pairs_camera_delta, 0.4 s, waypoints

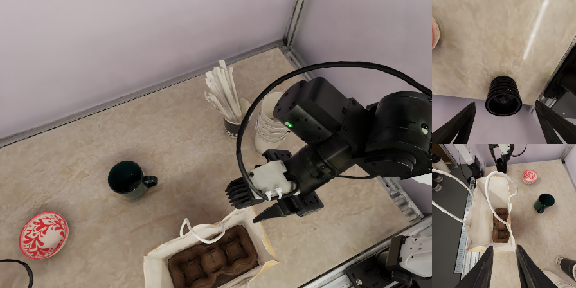R 64 102 449, -61 60 53, -40 -80 45, 38. L -410 383 514, 0 45 89, 60 71 -36, 94. Camera 762, 0 -44 -90

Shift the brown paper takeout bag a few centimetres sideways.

R: position x=-29 y=+7 z=+30 rotation rx=+0.7 ry=+0.1 rz=+1.8 grip=+1 | L: grip=+1
